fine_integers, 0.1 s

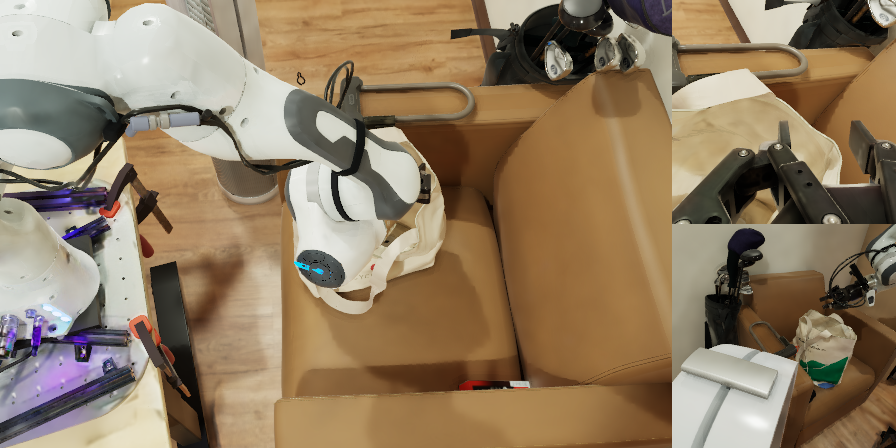R 633 8 166, 62 62 -48, 78 -57 25, 47. Camera 360 -536 1112, 12 45 -89, 96 -28 -1
63314,837,16616,-21439,-12936,-14416,4727

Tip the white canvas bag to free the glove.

62118,-2990,14920,-23447,-9515,-14061,4790
